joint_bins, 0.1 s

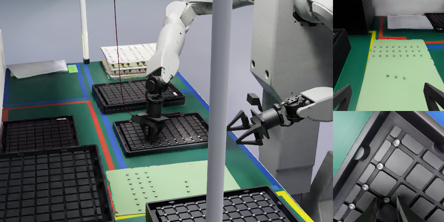R joints -63 -41 98 97 -105 -48 -38, 523 -82 32, 16 11 -98, 59 -81 0, 26. L joints -50 4 9 -140 8 19 5, 334 270 190, 95 -2 -32, -2 -100 0, 89. Camera 916 1650 891, -23 -89 -39, -97 25 0

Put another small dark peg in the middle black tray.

127 127 127 130 125 127 126 75 128 128 128 128 128 128 128 252
